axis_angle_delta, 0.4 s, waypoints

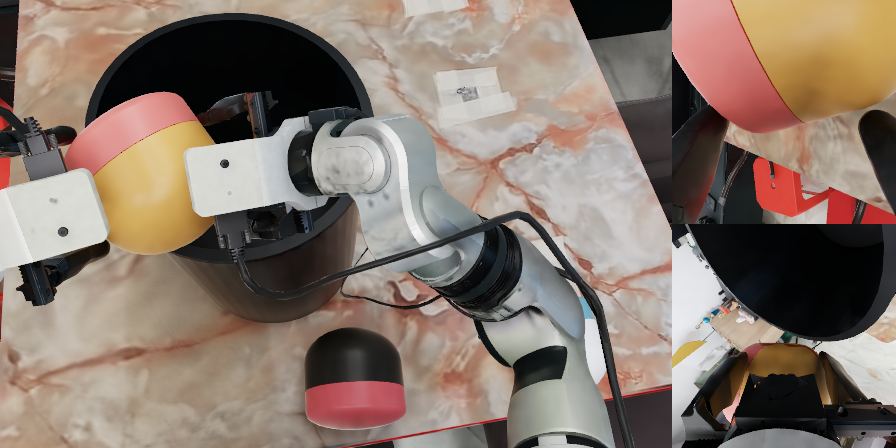R 354 8 584, 48 66 -58, -79 4 -61, 73. L 345 114 608, 57 -44 -69, -78 -2 -63, 73. Camera 64 -22 1044, 42 -11 -90, -24 -97 0

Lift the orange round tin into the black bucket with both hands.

right position: 3.6 -1.9 -0.5; rotation: 0.10 -0.62 0.78 4.1
left position: 4.3 -3.6 -2.0; rotation: -0.19 -0.73 -0.65 2.5; gripper: 7.3
